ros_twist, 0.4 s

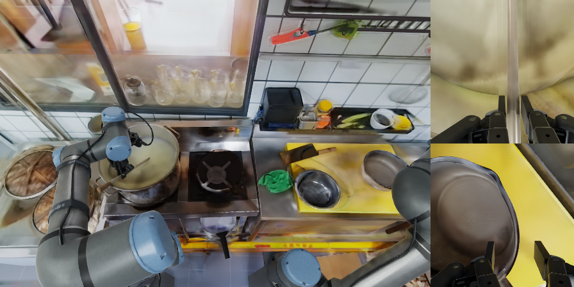R 368 -977 140, 19 23 -95, -62 -72 -30, 45. L 359 384 209, -26 16 -95, -53 -85 0, 19. Camera -88 -2 1091, 57 -2 -82, -1 -100 1

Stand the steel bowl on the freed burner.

right_twist: {linear: {x: 0.000, y: 0.000, z: 0.000}, angular: {x: 0.00, y: 0.00, z: 0.00}}
right_gripper: {position: 0.045}
left_twist: {linear: {x: -0.001, y: 0.000, z: 0.000}, angular: {x: 0.00, y: 0.00, z: 0.00}}
left_gripper: {position: 0.050}
